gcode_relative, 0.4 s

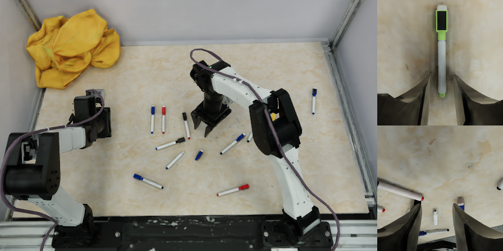R 336 -42 48, -7 5 -100, -68 -73 1, 39. L 362 302 19, 67 1 -74, 2 -100 0, 26. Camera -162 -22 975, 48 3 -87, 0 -100 -3

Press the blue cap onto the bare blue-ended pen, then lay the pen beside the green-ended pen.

T1 G91 G1 X-60.3 Y3.2 Z-0.5 A-0.4 B0.5 C6.8 S37.6
T2 G91 G1 X-6.9 Y-13.2 Z34.4 A0.0 B-0.2 C-2.3 S31.4
